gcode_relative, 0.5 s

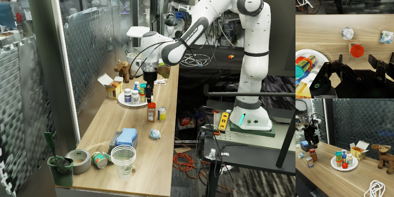R 500 191 134, -1 -2 -100, -13 99 -2, 71. Camera 201 1320 769, 23 -85 -48, -96 -27 0

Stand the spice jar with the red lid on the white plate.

G91 G1 X-2.8 Y4.3 Z-3.2 A0.0 B0.1 C0.3 S70.8
